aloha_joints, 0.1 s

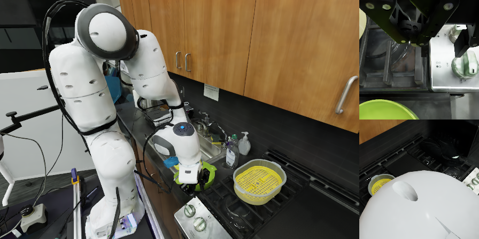R joints 5 -5 -5 -175 63 181 22, 286 -78 291, 18 1 -98, -98 -7 -18, 43. Camera -5 -503 912, 41 79 -46, 88 -48 -4
[0.085, -0.095, -0.095, -3.061, 1.102, 3.153, 0.387, 0.48]

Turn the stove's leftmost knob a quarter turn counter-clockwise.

done
